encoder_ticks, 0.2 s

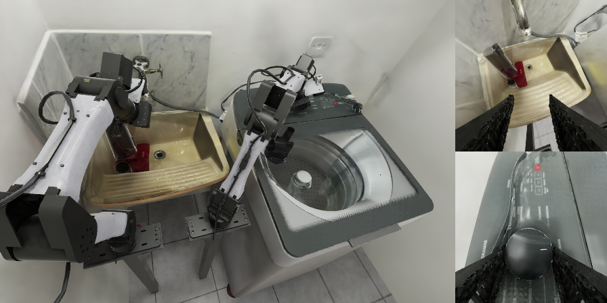R joints -47 122 111 -35 15 45, 365 -595 370, 27 -67 -70, -93 0 -36, 64. L joints -17 64 69 -57 1 0, 277 59 429, 57 -19 -79, -31 -95 1, 56. Camera -255 15 904, 58 -30 -76, -29 -94 15
1513,3436,3314,1649,2219,2560,64,1851,2775,2829,1395,2058,2047,56

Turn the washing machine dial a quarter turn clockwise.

1523,3480,3417,1492,2294,2686,52,1851,2775,2829,1395,2058,2047,56
